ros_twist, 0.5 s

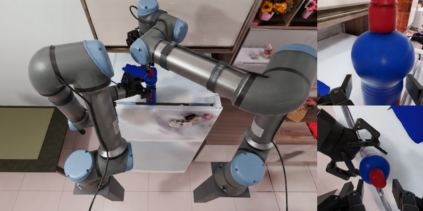R 456 71 277, 1 0 -100, 93 -38 1, 43. L 457 66 147, 51 -82 -28, -85 -53 2, 76. Camera -185 32 947, 53 -1 -85, 2 -100 2

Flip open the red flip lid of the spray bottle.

right_twist: {linear: {x: 0.000, y: -0.002, z: -0.033}, angular: {x: 0.00, y: 0.00, z: 0.00}}
right_gripper: {position: 0.043}
left_twist: {linear: {x: 0.001, y: -0.001, z: -0.001}, angular: {x: 0.00, y: 0.00, z: 0.01}}
left_gripper: {position: 0.008}
